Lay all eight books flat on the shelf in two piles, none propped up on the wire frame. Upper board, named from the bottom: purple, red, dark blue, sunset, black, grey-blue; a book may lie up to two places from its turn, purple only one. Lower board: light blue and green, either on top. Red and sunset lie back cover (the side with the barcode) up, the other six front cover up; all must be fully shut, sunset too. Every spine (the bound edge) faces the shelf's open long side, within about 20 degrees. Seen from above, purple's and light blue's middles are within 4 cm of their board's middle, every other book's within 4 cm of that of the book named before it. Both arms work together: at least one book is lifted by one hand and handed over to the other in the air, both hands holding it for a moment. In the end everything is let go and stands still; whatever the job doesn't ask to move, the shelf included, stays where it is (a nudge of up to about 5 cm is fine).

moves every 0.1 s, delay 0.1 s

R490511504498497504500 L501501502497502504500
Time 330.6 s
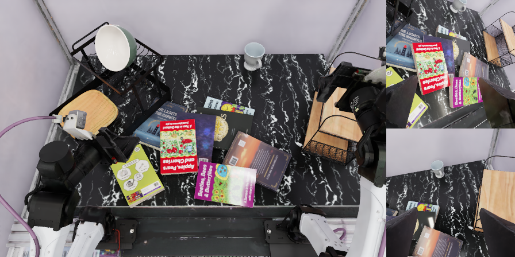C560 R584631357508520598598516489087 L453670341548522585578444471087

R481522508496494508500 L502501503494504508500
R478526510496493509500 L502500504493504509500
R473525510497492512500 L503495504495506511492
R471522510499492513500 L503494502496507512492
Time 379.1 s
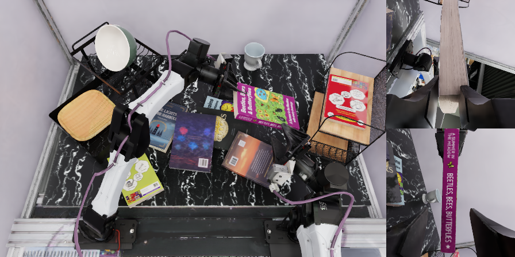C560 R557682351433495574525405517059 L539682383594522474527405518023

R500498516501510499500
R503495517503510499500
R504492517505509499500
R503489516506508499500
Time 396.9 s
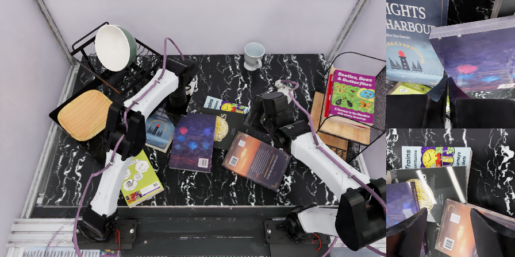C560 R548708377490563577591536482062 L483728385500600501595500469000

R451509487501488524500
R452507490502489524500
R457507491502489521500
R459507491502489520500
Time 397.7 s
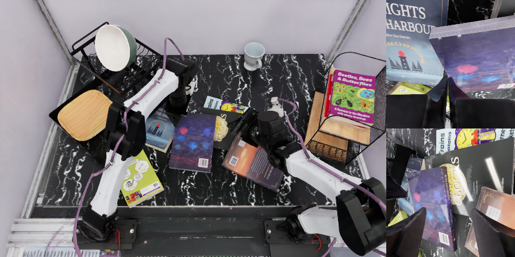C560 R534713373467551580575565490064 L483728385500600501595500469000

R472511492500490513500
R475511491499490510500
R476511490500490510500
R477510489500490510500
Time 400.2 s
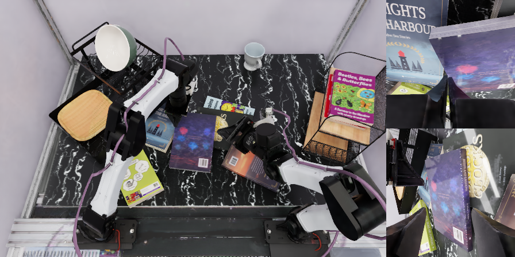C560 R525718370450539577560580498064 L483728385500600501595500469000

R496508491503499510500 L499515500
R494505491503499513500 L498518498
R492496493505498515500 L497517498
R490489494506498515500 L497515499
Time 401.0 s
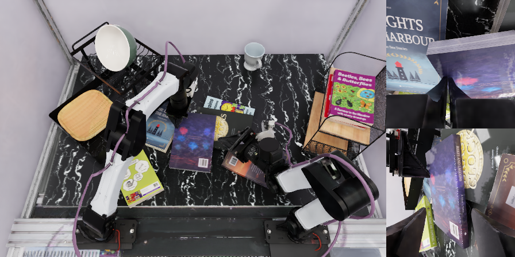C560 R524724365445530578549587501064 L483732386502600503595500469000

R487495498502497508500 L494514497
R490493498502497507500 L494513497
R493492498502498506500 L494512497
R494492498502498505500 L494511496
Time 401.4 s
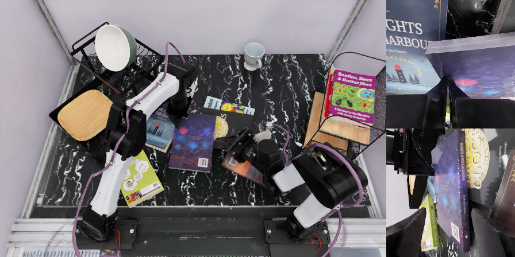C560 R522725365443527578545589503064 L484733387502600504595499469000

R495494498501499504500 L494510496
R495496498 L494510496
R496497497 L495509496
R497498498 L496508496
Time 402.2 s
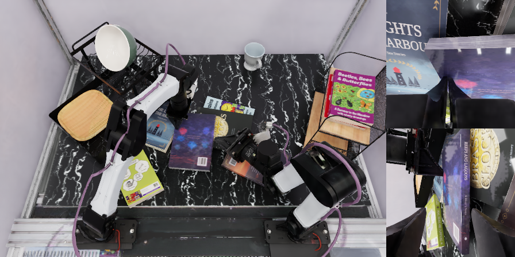C560 R521722365441523578541591505064 L483735386501600503595500469000

L498503499
L498502499
L499502499
L499501499
L499501499
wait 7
R499503501 L499502499
R497506502500499499500 L499503500
R495508503 L499503500
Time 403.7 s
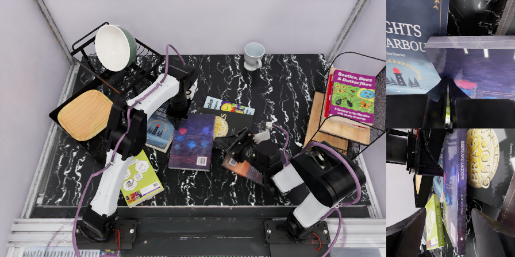C560 R521724364441524577542591504064 L483736386501600503595500469000

R493505504 L499503500
R490499507504498502500 L499503500
R488494511506498502500 L499503500
R485494514505498502500 L499503500
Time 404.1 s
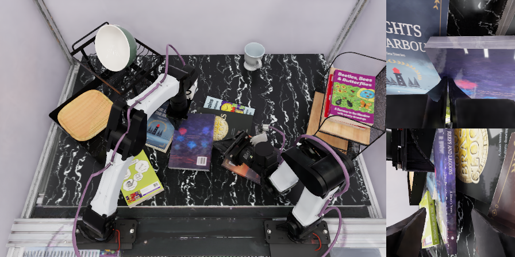C560 R519728364440527575543590502064 L483736386501600502595500469000

R482496514504498501500 L499503500
R478499515503497500500 L499503500
R475502517503497499500 L499503500
R474505518502497499500 L499503500
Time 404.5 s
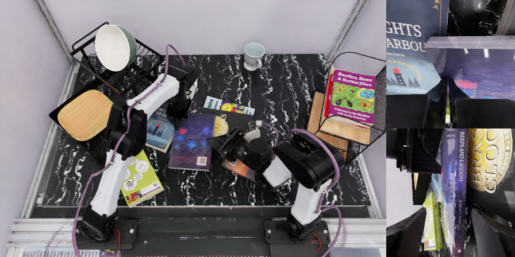C560 R514727366437524574540591505064 L483736386501600502595500469000

R473508518502498498500 L499503500
R482507514 L499503500
R491505509 L499503500
R500501507501502498481 L499494498
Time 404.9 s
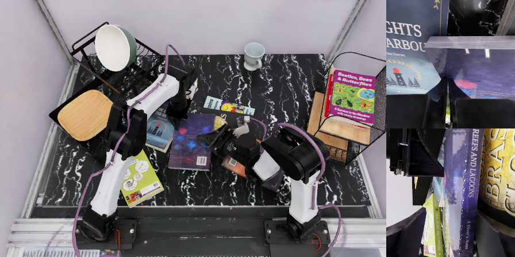C560 R505729371433523570539592508064 L483736386501600502595500469000

R503498507502502498481 L498484496
R502497507502502499460 L495472490
R501492508504502500460 L493459485
R500490508504502501462 L494449485
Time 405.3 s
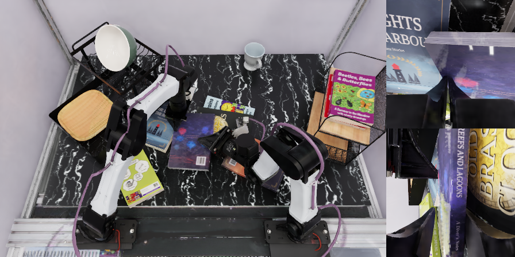C560 R505731370433526570541591506030 L482735384499600498595500469000

R501492507504502501481 L496442488505500497500
R504500504501502498485 L499442493508500496500
R506495502501502498485 L502447498510500495500
R507489500501502498485 L504457501509500495500
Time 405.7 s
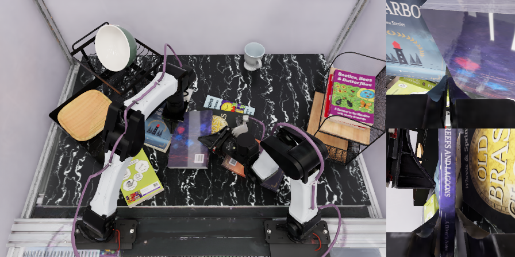C560 R504729371432522570539592508016 L479730379496600494595502469000

R507489500501502498490 L505465503509500495500
R508486498 L505468504508500496500
R508485498 L506469505509500495500
R508483497 L505468505509500495500
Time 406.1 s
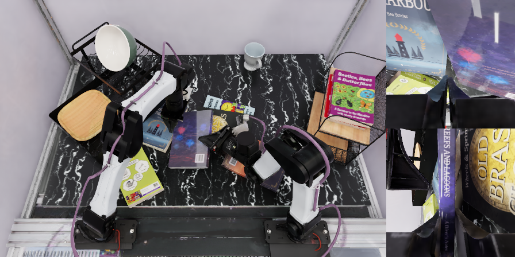C560 R505728371433525570541591507016 L478728379496600494595502469000

R507483497503501501490 L506469506509500495500
R506481497504501502490 L505472506508500496500
R506478498504501503490 L504481505506500497500
R506476498505501503490 L503491503503500498500
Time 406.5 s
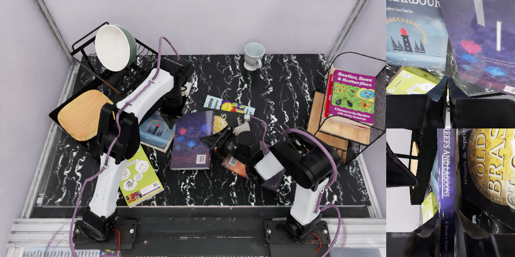C560 R506728370434528570543590505016 L479721380500600500595500469000

R505475498505501504490
R504475500505501505490 L501504500
R503476502506501505490 L501504500
R502476503506501506490 L500504500
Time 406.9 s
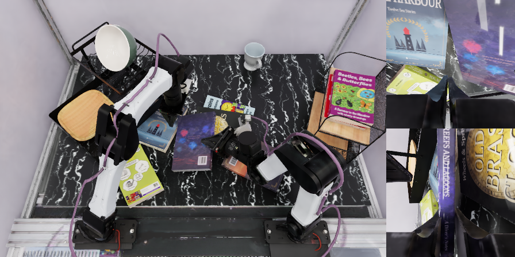C560 R507727368435530569545589504016 L479719380501600502595500469000

R502476503506501506490 L501504500
R502476503506501506490 L501504500
R502476503506501506490 L500504500
R501477504506501506490 L500503500
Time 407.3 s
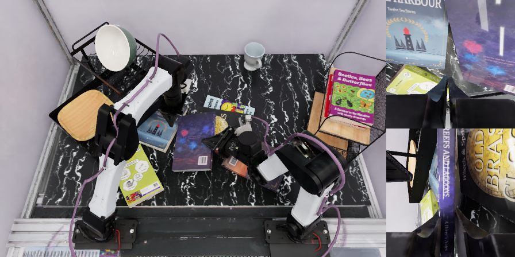C560 R507726368435530570545589504016 L479719380501600502595500469000

R499482503505500505490 L500503500
R498488502504500504490 L500503500
R498493501502500503490 L500503499
R499496501 L500503499
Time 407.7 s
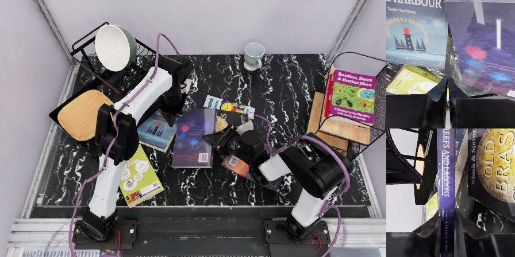C560 R508722369434525571542590508016 L479719380501600502595500469000

R499498500 L500503499
L500503499
L500503499
L500503499
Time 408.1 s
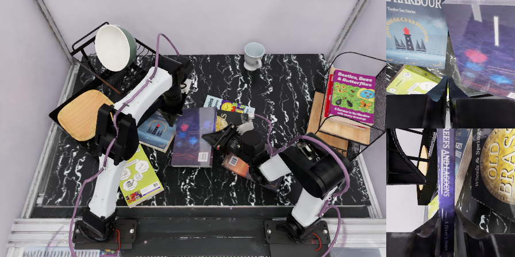C560 R508721369434523572541591509016 L479719380501600502595500469000

L499503499
L500503499
R500502499 L500503499
L500502500
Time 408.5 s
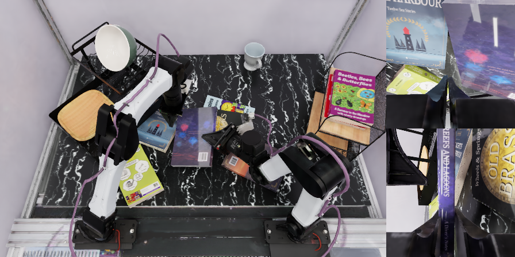C560 R508721369434523572541591509016 L479719380501600502595500469000

L500502500
hold
hold
hold
hold
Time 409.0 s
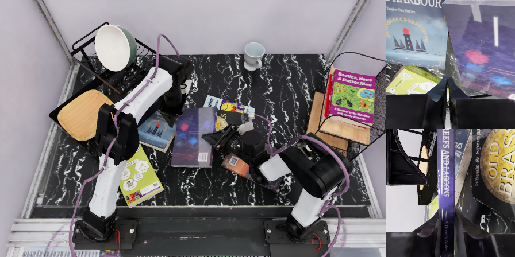C560 R508721369434523572541591509016 L479720380501600501595500469000

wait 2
R505491501502502497490
R509481502503504494490
R514472501505505492490
R518467502507507490490
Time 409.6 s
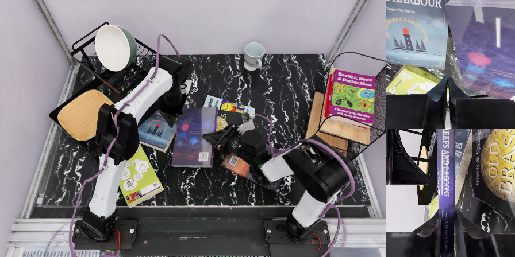C560 R508720369435524572542591508016 L479720380501600501595500469000

R522474501506508488490
R524484500503509486490
R526489500501509484490
R527489499501509483490
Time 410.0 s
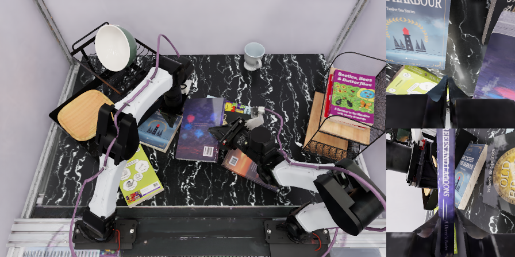C560 R514706368440519578547587514016 L479720380501600501595500469000

R528487500502509483490 L515499502503496498500
R529484502503510483490 L530499504506492495500
R523486505502508486490 L532499505506492495500
R523484506503508486490 L540498510507489492500
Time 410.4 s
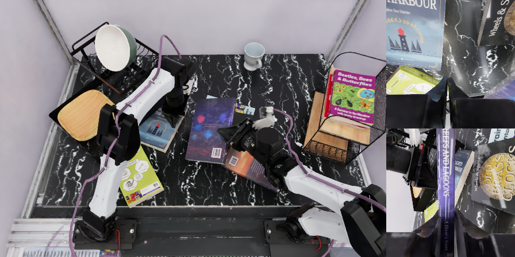C560 R521702365448525582558580512016 L483720379502600503596499471000

R523482506503508486490 L542496517508487489500
R522483506503508487490 L538495519508486489500
R525477507504509485490 L539496523508485487500
R529474508504510483490 L541497528508484485500
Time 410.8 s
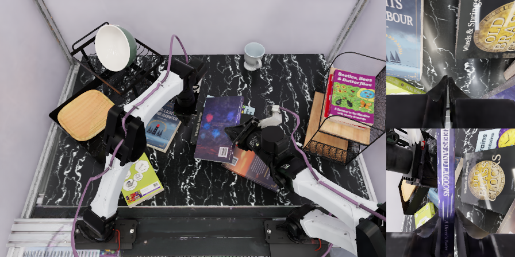C560 R526699364456528585567574510016 L493721382507599509598495480000

R526477508503509485490 L534497526507486486500
R529475510503510483490 L536497528506485486500
R531476512502510480490 L539496529506485485500
R529479512501509481490 L538494528507487486500
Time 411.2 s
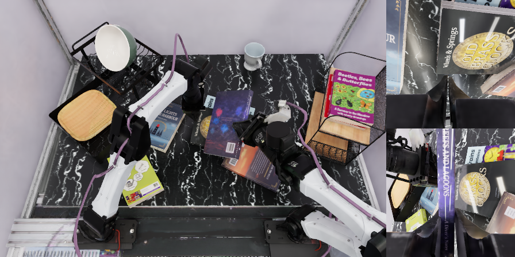C560 R533693366465531588575565507016 L502723389515598516599486493000

R533474515501510478490 L540491528507486485500
R535473518500511475490 L541487528508485484500
R529478515499509478490 L534485525507487486500
R530478520498510476490 L529495523507489487500
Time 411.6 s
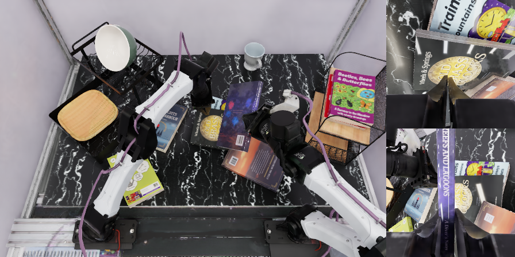C560 R540686369477534591585552502016 L512723396523594524597475504000

R533482521496511474490 L526504522505490488500
R528488518496509477490 L521505519505492490500
R531483521497510476490 L515505513503495493500
R533480522496510474490 L510502507502497495500
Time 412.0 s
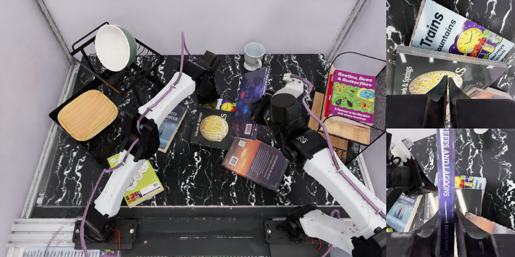C560 R546680375490538592593537495016 L518723401528591531594467511000

R529482520496508477490 L507499505502499496500
R532478523496509476490 L506499504501499497500
R534479522496509474490 L505498503
R530483518495509477490 L505497502
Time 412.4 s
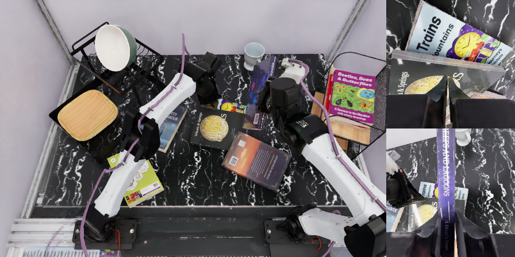C560 R551675380500540592597523490016 L519725402529590532593465512000

R533479520495509475490 L504496502
R537478519495510474490 L503497502
R534479515495509476490 L502497501
R538476515495511474490 L501498501
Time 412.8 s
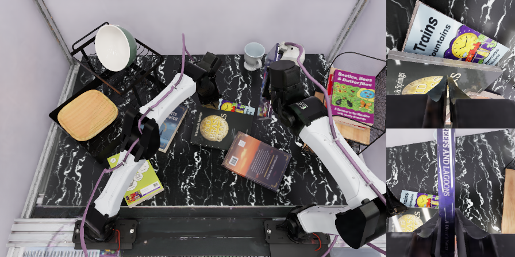C560 R558668388514541590598503483016 L520724402531590532592464513000

R540475512494511473490 L500498501
R536478510494510475490 L500498501
R541476509493512474490 L500498501
R544475506491513472490
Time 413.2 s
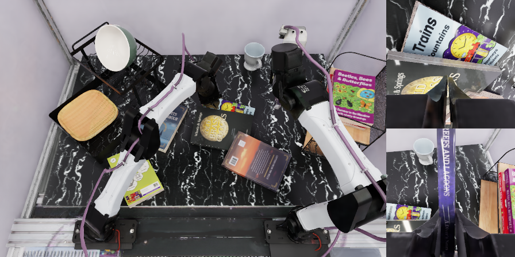C560 R566661393527539588596487477016 L520724403531589532592463513000

R537480503491511476490
R540481501490513474490
R542484498487514473490 L499501499
R546486499484516470490
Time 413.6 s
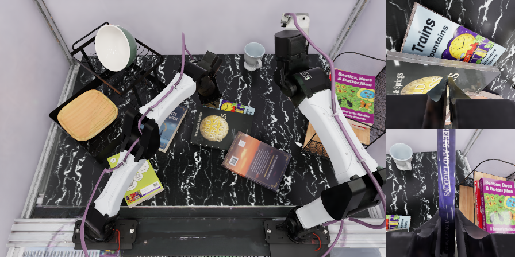C560 R573655396540536585591470470016 L521724403531589533592463513000

R548488499483518469490
R547495496480519469490
R545499494478519470490
R542503493476519471490
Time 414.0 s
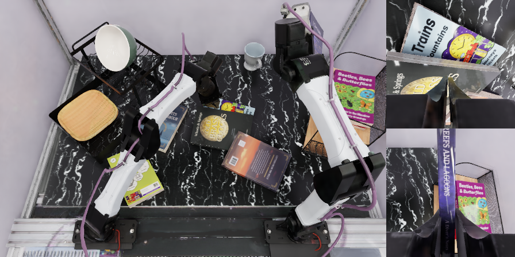C560 R583652400556534575579450464016 L521724403531589533592463513000

R540506492475519471490
R538509490474518471490
R537511489473518471490
R536512489472518471490
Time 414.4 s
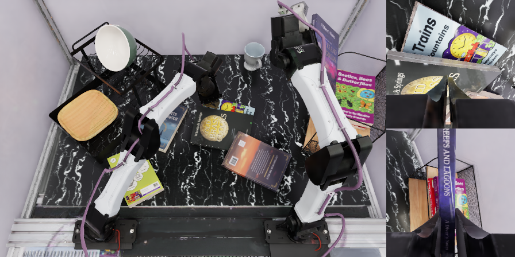C560 R590655402569533564565433464016 L520724403531589532592463513000

R535510489472518471490
R534511489471518471490
R533513488470518471490
R534515485471517472490
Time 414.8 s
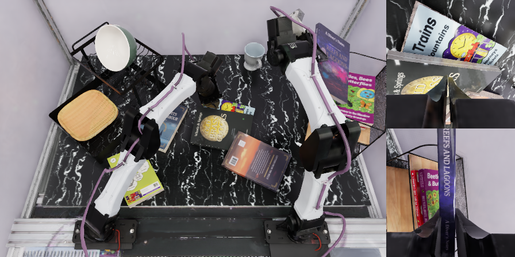C560 R598664405582531548547416473016 L520724403531589532592463513000

R534517483473515474490
R535517479478512478490
R534518477482510481490
R531514477487508485490
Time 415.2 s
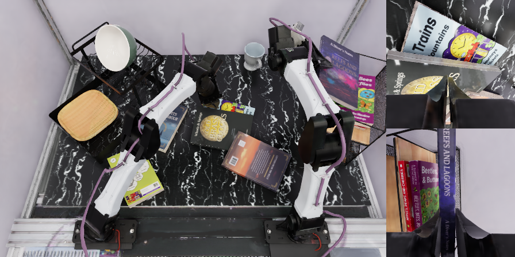C560 R606675405589527536534407485016 L520724403531589532592463513000

R527500476492507487490
R520485479497506489490
R518487481498506491490
R516493482496506492490
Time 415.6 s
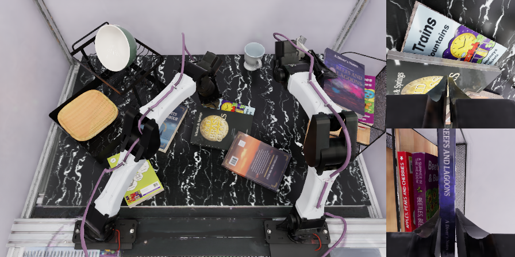C560 R612681402591523534528405489016 L520724403531589532592463513000

R513497482494506493490
R512500483493506494490
R512501483494506494490
R512502483494506495490
